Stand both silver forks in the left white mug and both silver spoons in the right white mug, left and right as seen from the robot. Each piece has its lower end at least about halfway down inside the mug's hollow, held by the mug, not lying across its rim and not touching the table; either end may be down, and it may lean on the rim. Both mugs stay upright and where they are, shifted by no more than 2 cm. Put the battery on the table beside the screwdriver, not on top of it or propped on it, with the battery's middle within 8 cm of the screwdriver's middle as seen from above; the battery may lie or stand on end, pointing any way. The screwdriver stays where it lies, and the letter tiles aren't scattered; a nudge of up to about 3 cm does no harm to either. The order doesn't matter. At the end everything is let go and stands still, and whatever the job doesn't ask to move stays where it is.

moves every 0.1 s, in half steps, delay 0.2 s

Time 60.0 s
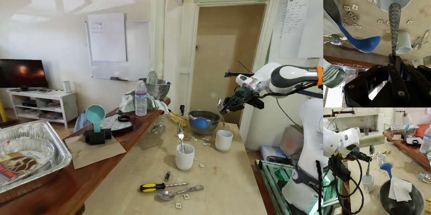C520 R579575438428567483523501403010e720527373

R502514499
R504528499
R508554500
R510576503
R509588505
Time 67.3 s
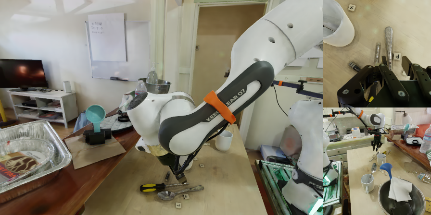C520 R522612364543588519531505405036e594488339

R472508480491498487500
R477506479491498487500
R483508479491498489500
R485510479490498491500
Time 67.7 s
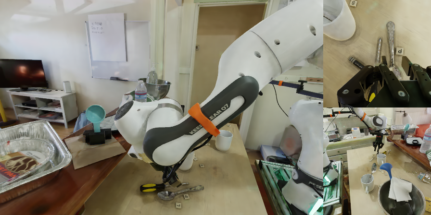C520 R518615364548585520531505405036e588495336

R487510480490498491500
R491504481490498493500
R493500481490498493500
R497494481487500494500
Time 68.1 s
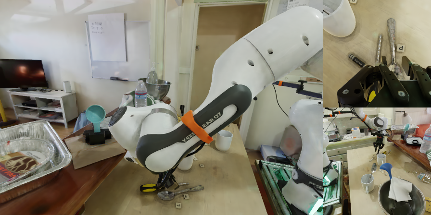C520 R516618364550584521532505405036e585498335

R497492481487500494500
R499492481487500494500
R499492481487500494500
R498494485491500495500
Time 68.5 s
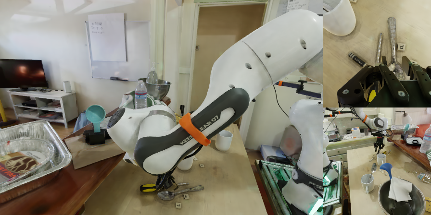C520 R516618363550584521532505405036e584500335

R499496489494498498500
R500500494
R501500496
hold
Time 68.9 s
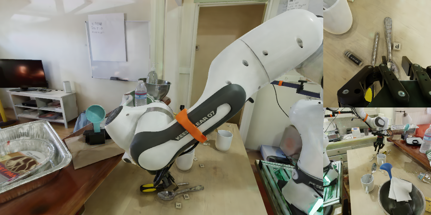C520 R515617361552584517532500405036e583500336

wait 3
R505508504
R510514507
R520528510
R525536513
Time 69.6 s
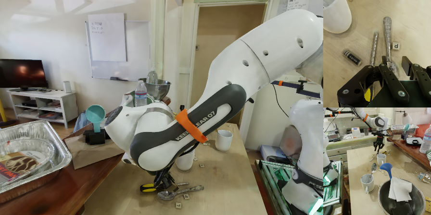C520 R515618361552584517533500405036e583500336

R523538513
R520536510
R517532507499498504500
R513528506
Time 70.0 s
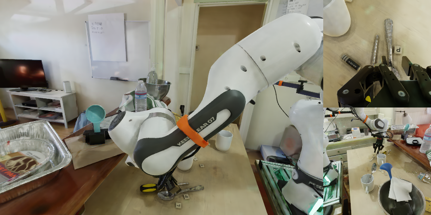C520 R519621363553583518532500405036e583500335

R511526505
R511524505
R511524505
R511524505
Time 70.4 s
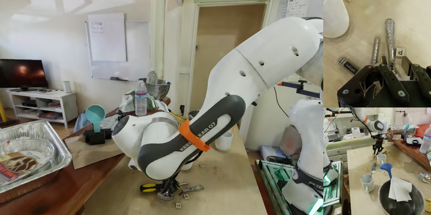C520 R521625363554583518533499405036e583501335

R508520502
R504514501
R502510501
R499508502
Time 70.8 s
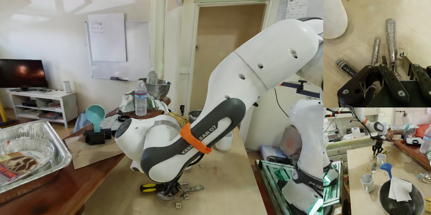C520 R522627364554582518533499405036e583501335

R499508502
R499508502
R502506501
hold
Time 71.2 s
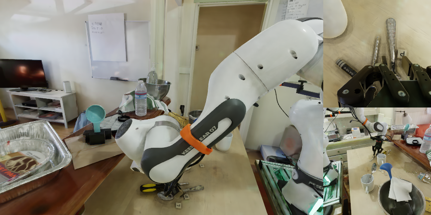C520 R522627364553583518533500406036e583501335

R503498497
R501496496
R501494496
R501494496
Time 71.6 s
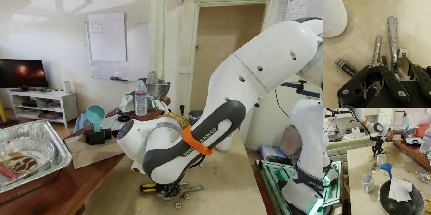C520 R522629365552583518533500406036e583501335

R503494497
R502496499
hold
hold
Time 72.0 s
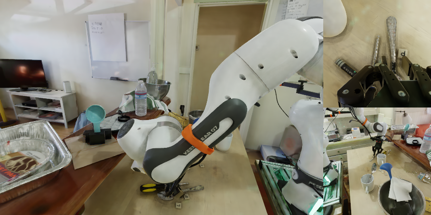C520 R522628364552584518533500406036e583500335

hold
hold
R499500502502498501464
R498500501502498501464
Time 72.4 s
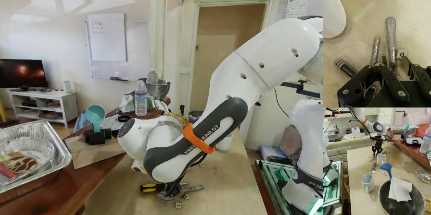C520 R522628364552584517533499406036e583500335

R499500502502498501466
R499500504501500498477
R499498504501500498486
R499498504501500498491
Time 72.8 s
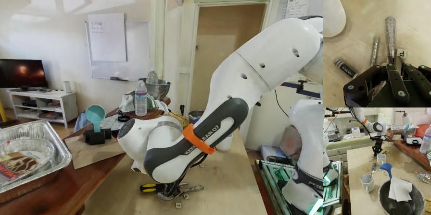C520 R522628363551584518533499406011e584500335

R502484507501500498492
R504468509501500498492
R518432526
R534398543
R556376559496502507492
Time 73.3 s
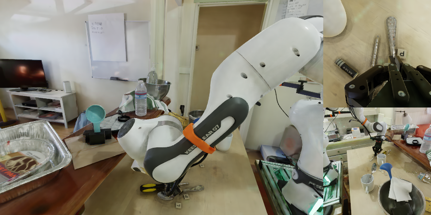C520 R522627364551584518534500406008e585498336

R573368568491504518492
R587374574485504531492
R596386574480504542492
R605398571476506547492
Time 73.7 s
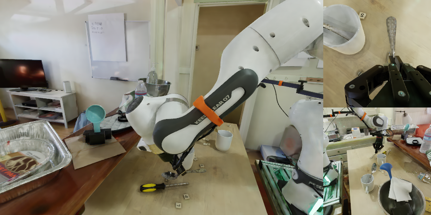C520 R526611375548586519533503406008e594488343

R609408563473508551492
R595420545472508550492
R573422529471508552492
R554418523471508552492
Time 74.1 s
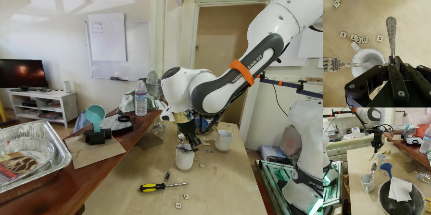C520 R541599393533593517533505406008e619473364

R536432514476508541492
R539444523482508536492
R544454535488506534492
R548456551490508535492
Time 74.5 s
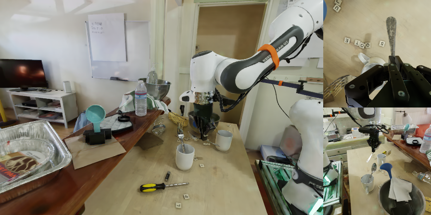C520 R549590399514599505531500405008e648472386

R540464542493506527492
R543464545492506529492e632554503
R546464552491504531492e633562491
R553462564493502533492
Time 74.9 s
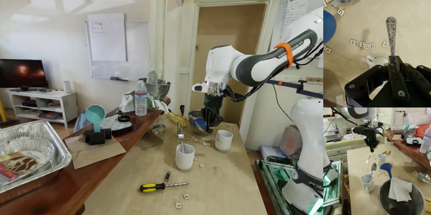C520 R556585406500600500528500404008e669479392

R545470554495502526492
R547470555493502527492
R549474557492502529492
R554476567491502533492
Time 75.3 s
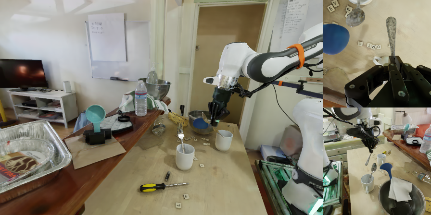C520 R563580414487599497526500404008e686487390

R545482556493502527492
R549484557492502529492
R548486559492502529492
R549488561492502529492
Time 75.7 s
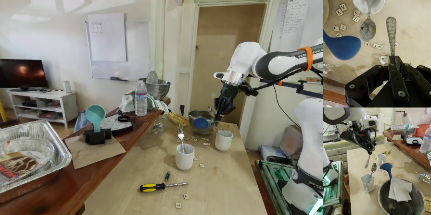C520 R570577422474596494525500403008e699496386

R543490555493502525492
R537492548494500521492
R530496542495500517492
R527500539496500513492
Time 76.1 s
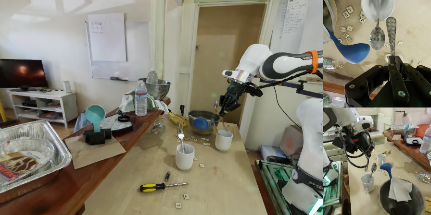C520 R576575430462592491524500403008e708505381

R527502537497502512492
R525502536497502510492
R523502536497502510492
R518500532500502506492
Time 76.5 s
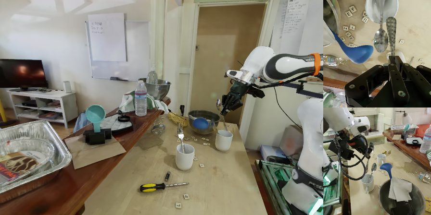C520 R579575433456589489524500403008e712511379

R518504532
R518506532499502504492
R520510533
R518508532
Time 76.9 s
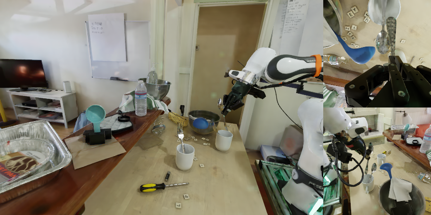C520 R581575435454588489524500403008e713513378

R515506529
R511504526
R512504524
R512502524
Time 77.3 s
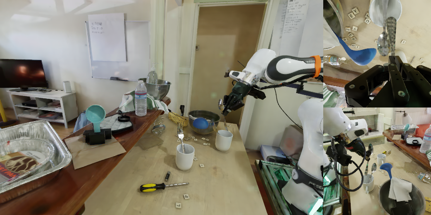C520 R582576436453587488524500403008e714514378

R511502522
R509502519
R507502512
R504502507
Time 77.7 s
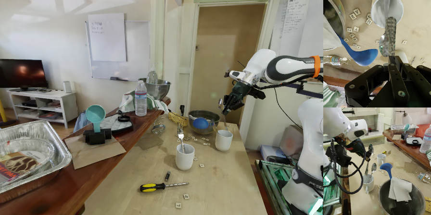C520 R582576437452587489523500403008e714514378

hold
hold
hold
hold
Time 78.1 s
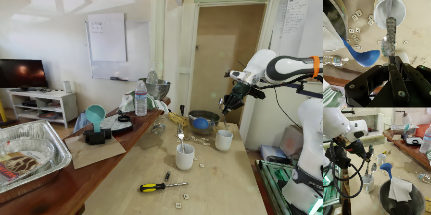C520 R583576439452587489523500403008e714514378

R502512499
R502524499
R505544497
R505562497
R503570497
R503568497
R501554496
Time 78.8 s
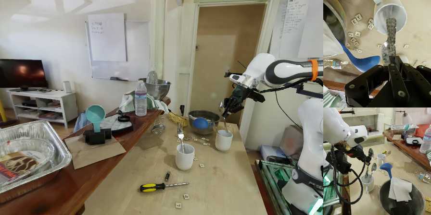C520 R584582439453587488523500403008e714515378

R501544498
R501538498
R499534498
R499530498e498498508
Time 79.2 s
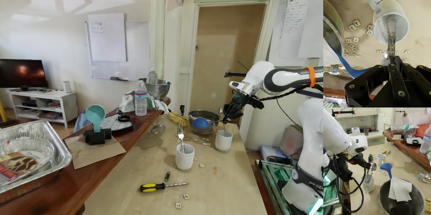C520 R585590439452587488523499403008e714515379

R497526497e498500508
R494518498
R492516498
R492518498
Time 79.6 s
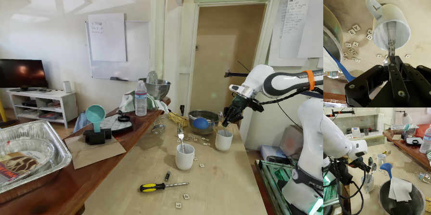C520 R586594440453588489523500403008e714515379

R492518498
R495514496
R495508496
R495504496
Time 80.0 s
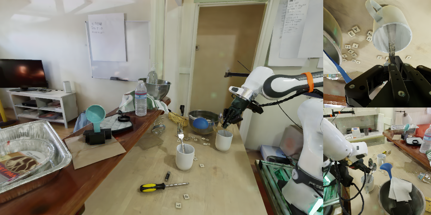C520 R586596440453587488523500403008e714515380

R494504498
R494504498
R495504496
R497504497
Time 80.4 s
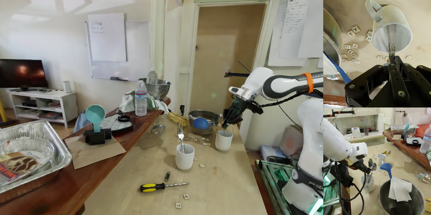C520 R586596440452587488523500403008e714515380

hold
hold
hold
hold
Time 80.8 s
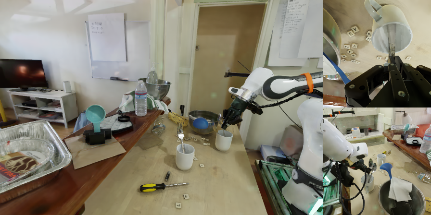C520 R586597439453587489524500403008e713514381

hold
R499498502499500502532
R499498502499500502532
R502490501499500502531
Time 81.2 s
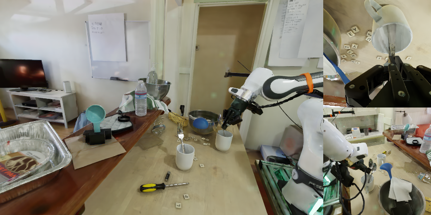C520 R586597439453587489523500403008e713514381

R506482502499500502522
R513460504500500500513
R521436506
R532402505
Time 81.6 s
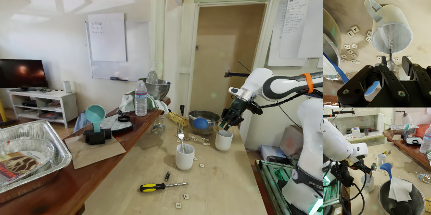C520 R586597439452587489523500403038e713514380

R539378502
R540364499
R537360496
R533374493497496503500
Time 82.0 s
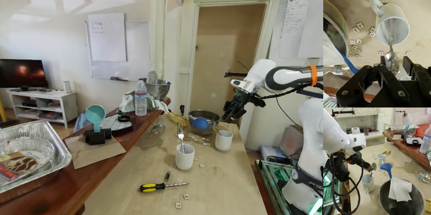C520 R588585442453588490522501402040e714515376

R529388492497496503500
R524418488495494503500
R520438487496494501500
R515462483496494501500
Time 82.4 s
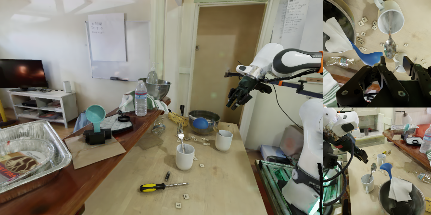C520 R592568443452587491521502402040e716517372

R511474482496494501500
R509482482496494501500
R509484482496494501500
R509484482496494499500
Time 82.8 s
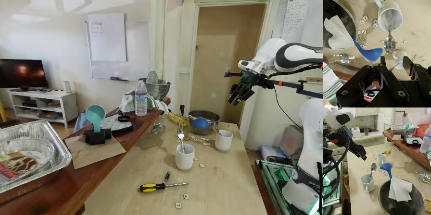C520 R593564443452587491521502402040e716518371

R509484482496494499500
R508486486
R505490491
R503496497
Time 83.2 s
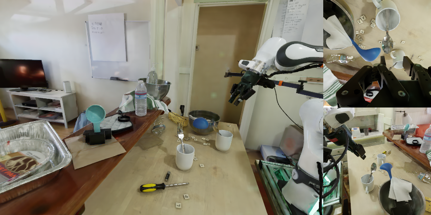C520 R593562442452587489522500402040e717518371

hold
hold
hold
hold
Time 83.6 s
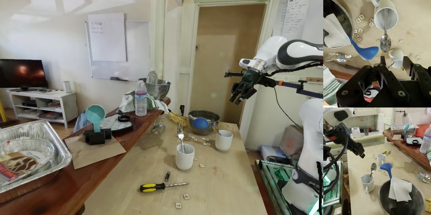C520 R594561441452587488524500403040e717519371

hold
hold
hold
hold
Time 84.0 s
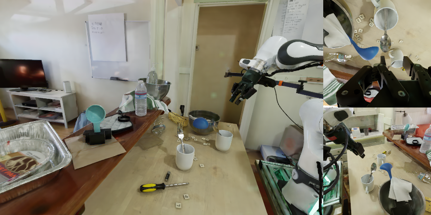C520 R594561441452587488524500403040e717519371

hold
hold
hold
hold
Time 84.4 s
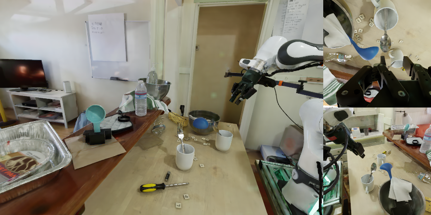C520 R594561441452587488524500403040e717519371

hold
hold
hold
hold
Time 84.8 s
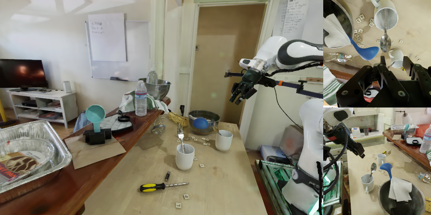C520 R594561441452587488524500403040e717519371

done
